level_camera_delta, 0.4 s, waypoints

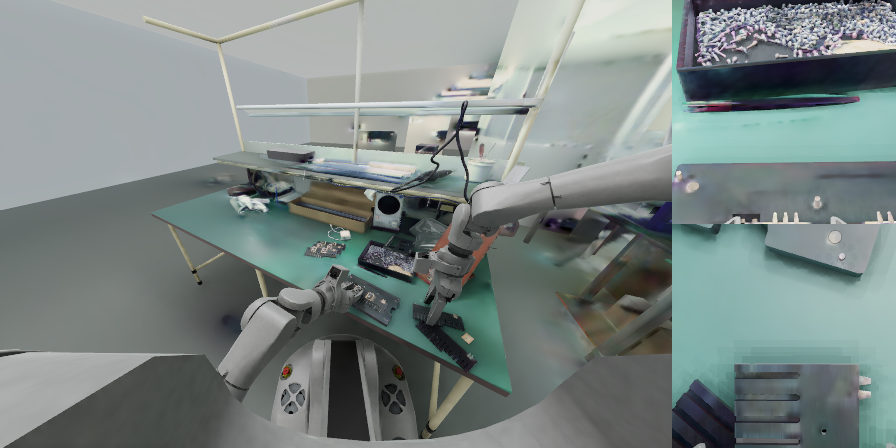R 304 554 394, -10 99 -4, 32 7 94, 73. L 70 549 482, 51 55 66, 79 0 -61, 35. Base. Camera 582, 0 50 87, 100 0 0

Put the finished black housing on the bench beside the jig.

R501503500500500500499 L501503501500500500501
